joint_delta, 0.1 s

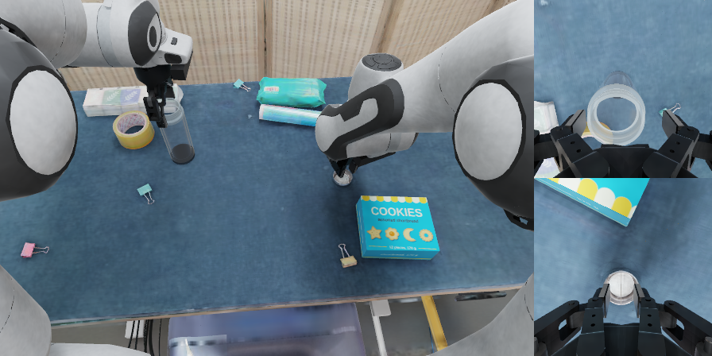R joints -2 19 9 -132 -5 149 121, 519 -182 59, -2 0 -100, -43 90 0, 28. L joints 1 12 0 -117 0 128 46, 577 260 186, -2 0 -100, -100 0 2, 85. Camera -1 4 800, 55 2 -84, 4 -100 0

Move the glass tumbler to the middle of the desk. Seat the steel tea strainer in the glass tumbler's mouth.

R504528495507494528507501 L498527499500501537493500
